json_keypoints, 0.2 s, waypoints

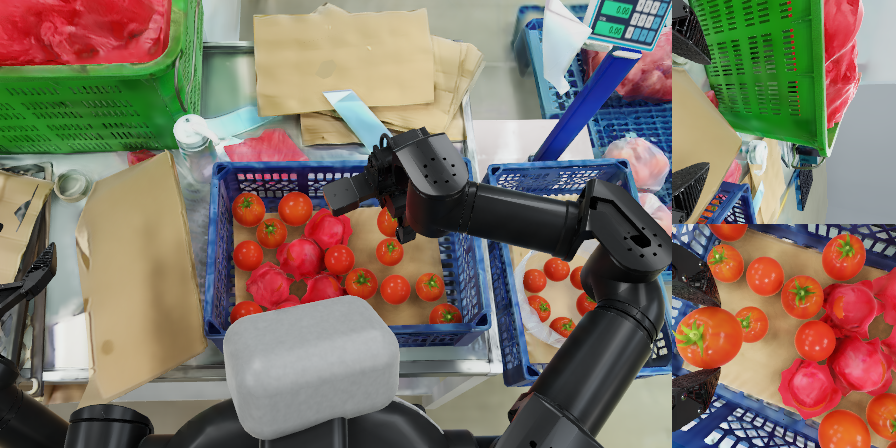R 437 -146 378, -1 -2 -100, 93 37 -1, 60. L 377 455 509, 90 -34 -26, -35 -94 1, 92. Camera 12 -26 1397, 38 -1 -92, -2 -100 1
{"right": {"points": [437.8, -143.8, 498.1, 399.5, -161.1, 378.7, 473.9, -131.0, 377.5]}, "left": {"points": [268.1, 496.0, 540.0, 356.7, 402.1, 509.9, 396.4, 507.2, 508.8]}}

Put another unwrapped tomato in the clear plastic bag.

{"right": {"points": [431.4, -184.7, 537.5, 397.0, -201.7, 417.5, 467.9, -171.7, 417.6]}}
